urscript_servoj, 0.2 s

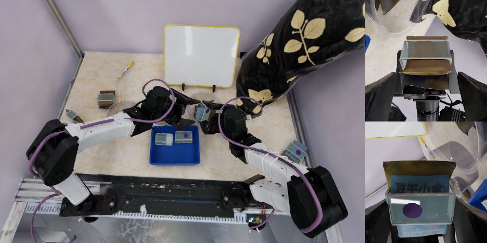R joints 22 62 21 16 2 113, 316 -151 152, 85 30 -43, -51 24 -83, 74. L joints -47 99 64 4 7 -101, 301 -106 176, 48 -71 -51, 50 -26 83, 83. Camera -123 -47 864, 49 -2 -87, -5 -100 0
servoj([0.3823, 1.0879, 0.3703, 0.2818, 0.0425, 1.9797]) # right
rq_move(39) # right
servoj([-0.8290, 1.7327, 1.1164, 0.0766, 0.1185, -1.7642]) # left
rq_move(13) # left

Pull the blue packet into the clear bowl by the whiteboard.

rq_move(156) # right
servoj([-0.8456, 1.7375, 1.1203, 0.0786, 0.1076, -1.7819]) # left
rq_move(11) # left
